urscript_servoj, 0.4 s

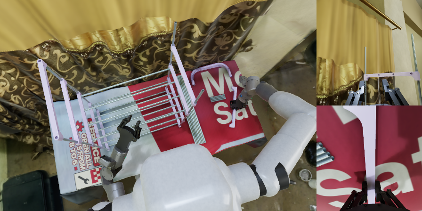R joints 52 58 -103 -58 132 50 -22, 284 -456 14, -19 7 -98, -38 -92 0, 13. L joints 41 3 -1 -120 -39 -32 -60, 272 96 462, 55 -55 63, -74 -67 7, 31. Camera 121 44 1231, 23 -6 -97, -25 -97 0
servoj([0.9031, 1.0122, -1.7967, -1.0147, 2.2991, 0.8741, -0.3818]) # right
rq_move(210) # right
servoj([0.7232, 0.0599, -0.0101, -2.0972, -0.6786, -0.5615, -1.0491]) # left
rq_move(147) # left

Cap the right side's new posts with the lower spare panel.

servoj([0.9895, 1.1619, -1.7750, -1.2318, 2.3204, 0.8745, -0.4723]) # right
rq_move(255) # right
